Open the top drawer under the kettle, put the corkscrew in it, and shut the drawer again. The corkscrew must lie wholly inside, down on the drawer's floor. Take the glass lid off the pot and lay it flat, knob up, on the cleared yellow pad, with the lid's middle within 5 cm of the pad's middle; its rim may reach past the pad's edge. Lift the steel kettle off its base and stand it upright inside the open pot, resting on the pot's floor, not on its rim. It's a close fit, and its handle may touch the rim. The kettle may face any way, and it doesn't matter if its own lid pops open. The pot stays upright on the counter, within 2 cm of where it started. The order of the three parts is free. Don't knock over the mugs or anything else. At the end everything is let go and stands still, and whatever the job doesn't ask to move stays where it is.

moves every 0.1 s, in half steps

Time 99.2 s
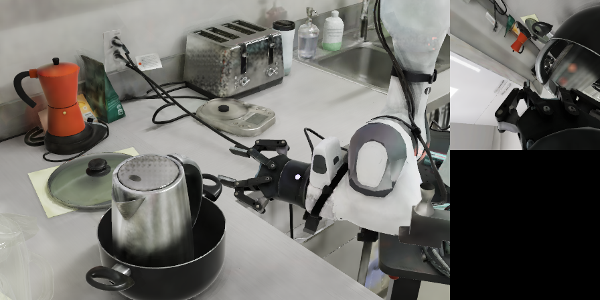C530 R498632468415504552462562432054e589520469

R513492506
R510490503
R506490501
R504494500
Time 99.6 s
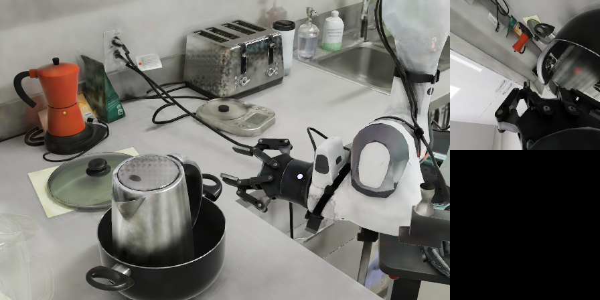C530 R500632468415503553460563433054e589520469

R503496499
hold
hold
hold
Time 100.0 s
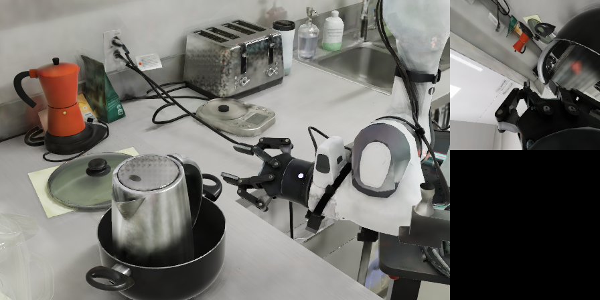C530 R500631468415503553460563433054e589520469

hold
hold
hold
hold
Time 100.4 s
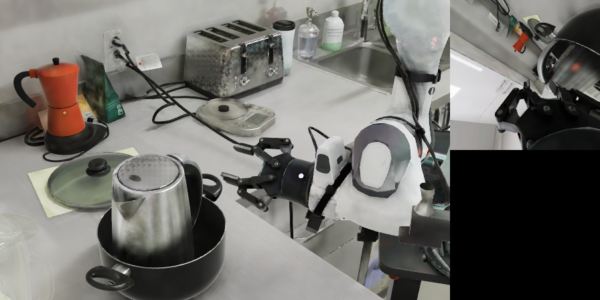C530 R500631468415503553460563433054e589520469

hold
hold
hold
hold
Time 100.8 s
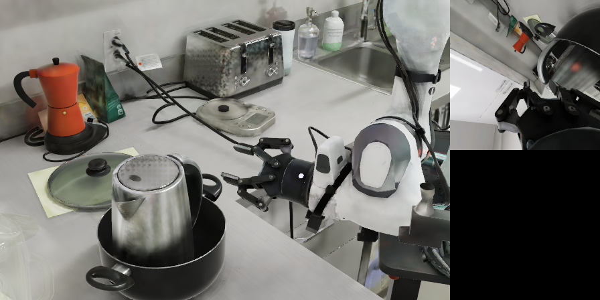C530 R500631468415503553460563433054e589520469

hold
hold
hold
hold
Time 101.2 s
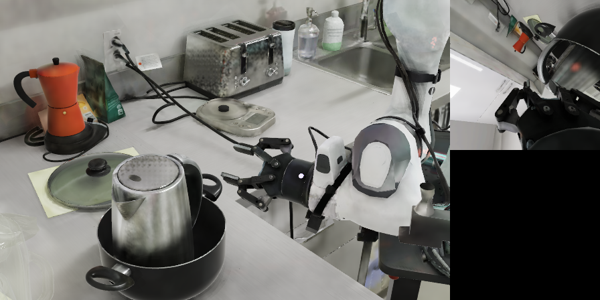C530 R500631468415503553460563433054e589520469

done
